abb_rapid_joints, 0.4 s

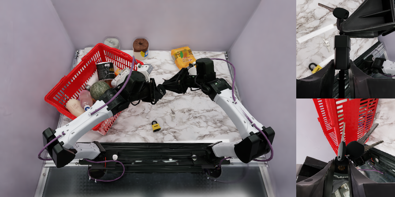R joints 22 78 73 -31 -36 71, 290 -49 289, 38 79 -49, -28 -40 -87, 25. L joints -48 73 73 -29 4 -39, 237 -5 292, 54 -69 -48, -41 -71 57, 24. Camera -151 56 973, 47 -2 -88, 0 -100 2
T_ROB_R: MoveAbsJ [21.7,77.8,73.0,-31.3,-35.6,70.9], vmax, fine, tool0;
T_ROB_R: g_MoveTo 25.3;
T_ROB_L: MoveAbsJ [-48.1,73.0,73.3,-28.5,3.7,-39.1], vmax, fine, tool0;
T_ROB_L: g_MoveTo 23.8;

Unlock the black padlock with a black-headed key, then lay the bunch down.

T_ROB_R: MoveAbsJ [20.3,79.0,76.4,-34.0,-31.6,70.2], vmax, fine, tool0;
T_ROB_R: g_MoveTo 0.0;
T_ROB_L: MoveAbsJ [-48.7,71.1,72.1,-30.2,5.6,-39.1], vmax, fine, tool0;
T_ROB_L: g_MoveTo 0.0;
